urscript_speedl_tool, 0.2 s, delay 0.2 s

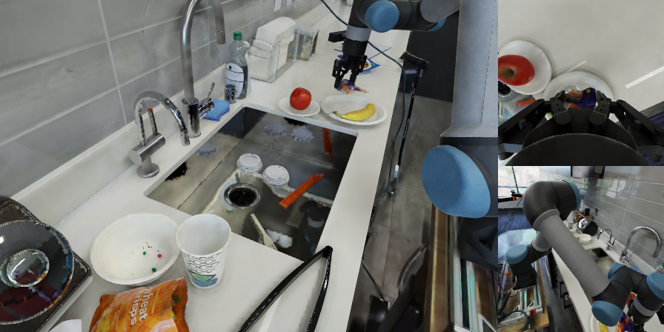R 361 429 1046, 0 100 0, 83 0 57, 65. Camera 512, 3 61 79, 100 -5 0

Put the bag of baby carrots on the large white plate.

speedl(in_tool([0.000, 0.000, 0.016, 0.00, 0.00, 0.00]), a=5)
rq_move(91)
